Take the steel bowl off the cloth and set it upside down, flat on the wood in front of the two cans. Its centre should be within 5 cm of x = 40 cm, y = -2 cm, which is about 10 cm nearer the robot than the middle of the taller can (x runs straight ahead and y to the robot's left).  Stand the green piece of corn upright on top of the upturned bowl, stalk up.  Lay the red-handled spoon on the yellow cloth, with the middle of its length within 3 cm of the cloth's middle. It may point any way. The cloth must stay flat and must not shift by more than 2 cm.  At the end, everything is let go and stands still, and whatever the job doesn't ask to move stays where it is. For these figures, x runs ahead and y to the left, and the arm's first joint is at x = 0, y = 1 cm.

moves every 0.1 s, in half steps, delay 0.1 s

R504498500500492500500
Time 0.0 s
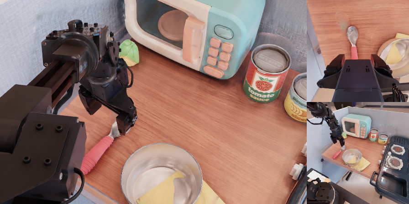C554 R483632339504600501421503561056

R510494499500482502500
R521492493499464506500
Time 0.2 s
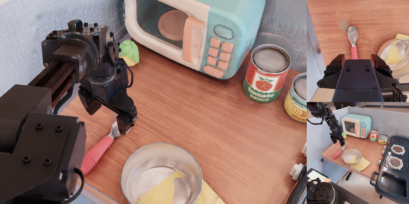C554 R483632339504600501418503557056

R531490490499450506500
R539490487497450508492
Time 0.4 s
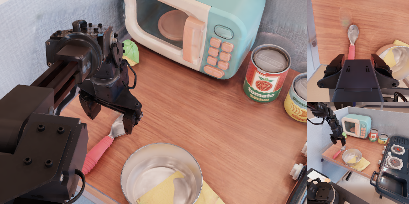C554 R485632338502600499409503541056

R537488490499446508492
R539490491501446508489
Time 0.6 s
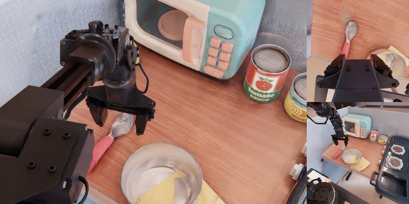C554 R489631336500600497402500521051

R539494491499446508493
R541496491499446508492
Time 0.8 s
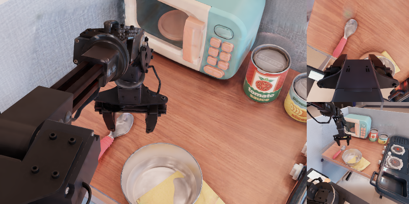C554 R492631335498600496400498498045

R539498491499446508494
R539502489499446508495
